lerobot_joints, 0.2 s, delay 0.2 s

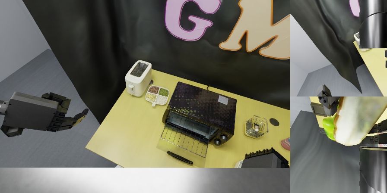R joints 57 -94 45 101 78 85 25, 69 -510 179, -63 -66 -41, -49 75 -45, 87, tips -104 -27 156, -158 -125 148, -130 -142 152, -52 -80 41, -34 -101 42. L joints -102 -63 -128 111 -90 -132 -45, 354 402 364, 90 29 -33, 29 -96 -4, 163, tips -105 6 160, -199 182 118, -177 207 118, -47 84 40, -29 104 40. Torso joints 30. Base. Camera 36 0 850, 59 0 -81, 0 -100 0
{"right_j1.pos": 56.7, "right_j2.pos": -94.3, "right_j3.pos": 44.8, "right_j4.pos": 101.4, "right_j5.pos": 78.4, "right_j6.pos": 85.0, "right_j7.pos": 24.8, "right_grip.pos": 54, "right_thumb_x.pos": -103.8, "right_thumb_y.pos": -26.9, "right_thumb_z.pos": 156.4, "right_index_x.pos": -158.1, "right_index_y.pos": -125.0, "right_index_z.pos": 148.0, "right_middle_x.pos": -130.5, "right_middle_y.pos": -141.5, "right_middle_z.pos": 151.6, "right_ring_x.pos": -51.5, "right_ring_y.pos": -79.9, "right_ring_z.pos": 40.8, "right_little_x.pos": -34.3, "right_little_y.pos": -101.0, "right_little_z.pos": 42.1, "left_j1.pos": -101.6, "left_j2.pos": -62.8, "left_j3.pos": -128.0, "left_j4.pos": 111.4, "left_j5.pos": -89.6, "left_j6.pos": -132.0, "left_j7.pos": -44.5, "left_grip.pos": 97, "left_thumb_x.pos": -105.0, "left_thumb_y.pos": 6.0, "left_thumb_z.pos": 160.1, "left_index_x.pos": -199.0, "left_index_y.pos": 182.0, "left_index_z.pos": 118.2, "left_middle_x.pos": -177.3, "left_middle_y.pos": 207.1, "left_middle_z.pos": 118.5, "left_ring_x.pos": -47.0, "left_ring_y.pos": 83.9, "left_ring_z.pos": 40.0, "left_little_x.pos": -28.7, "left_little_y.pos": 103.7, "left_little_z.pos": 40.2, "t1.pos": 29.7, "forward.pos": 0.0, "left.pos": 0.0, "turn_left.pos": 0.0}

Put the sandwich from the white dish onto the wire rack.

{"right_j1.pos": 56.1, "right_j2.pos": -93.7, "right_j3.pos": 44.0, "right_j4.pos": 102.3, "right_j5.pos": 78.2, "right_j6.pos": 84.2, "right_j7.pos": 24.5, "right_grip.pos": 50, "right_thumb_x.pos": -103.6, "right_thumb_y.pos": -26.1, "right_thumb_z.pos": 156.7, "right_index_x.pos": -158.2, "right_index_y.pos": -125.0, "right_index_z.pos": 148.0, "right_middle_x.pos": -130.5, "right_middle_y.pos": -141.6, "right_middle_z.pos": 151.6, "right_ring_x.pos": -51.7, "right_ring_y.pos": -80.1, "right_ring_z.pos": 40.7, "right_little_x.pos": -34.6, "right_little_y.pos": -101.2, "right_little_z.pos": 41.5, "left_j1.pos": -101.6, "left_j2.pos": -62.8, "left_j3.pos": -128.0, "left_j4.pos": 111.4, "left_j5.pos": -89.6, "left_j6.pos": -132.0, "left_j7.pos": -44.5, "left_grip.pos": 97, "left_thumb_x.pos": -105.0, "left_thumb_y.pos": 5.9, "left_thumb_z.pos": 160.2, "left_index_x.pos": -199.1, "left_index_y.pos": 182.1, "left_index_z.pos": 118.1, "left_middle_x.pos": -177.4, "left_middle_y.pos": 207.1, "left_middle_z.pos": 118.4, "left_ring_x.pos": -47.0, "left_ring_y.pos": 83.8, "left_ring_z.pos": 40.0, "left_little_x.pos": -28.9, "left_little_y.pos": 103.8, "left_little_z.pos": 39.9, "t1.pos": 29.7, "forward.pos": 0.0, "left.pos": 0.0, "turn_left.pos": 0.0}
